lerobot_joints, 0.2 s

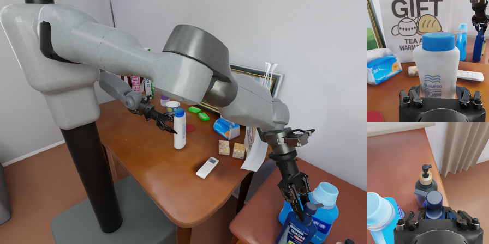R joints 10 14 -72 67 154 20 66, 371 -764 107, -11 -60 -80, -98 17 0, 33. L joints 19 -57 63 -96 -44 1 -10, 395 -165 100, 41 -84 -35, -90 -43 0, 71. Camera -108 -781 614, 56 65 -51, 76 -65 0
{"right_j1.pos": 9.6, "right_j2.pos": 14.5, "right_j3.pos": -71.8, "right_j4.pos": 67.0, "right_j5.pos": 154.0, "right_j6.pos": 20.2, "right_j7.pos": 66.4, "right_grip.pos": 37, "left_j1.pos": 19.2, "left_j2.pos": -57.3, "left_j3.pos": 62.9, "left_j4.pos": -95.9, "left_j5.pos": -44.5, "left_j6.pos": 1.3, "left_j7.pos": -9.7, "left_grip.pos": 80}

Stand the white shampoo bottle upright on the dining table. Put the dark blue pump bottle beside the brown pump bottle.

{"right_j1.pos": 9.5, "right_j2.pos": 14.5, "right_j3.pos": -72.1, "right_j4.pos": 66.9, "right_j5.pos": 153.5, "right_j6.pos": 20.3, "right_j7.pos": 66.4, "right_grip.pos": 0, "left_j1.pos": 19.2, "left_j2.pos": -57.6, "left_j3.pos": 63.0, "left_j4.pos": -95.7, "left_j5.pos": -44.1, "left_j6.pos": 0.9, "left_j7.pos": -9.6, "left_grip.pos": 35}
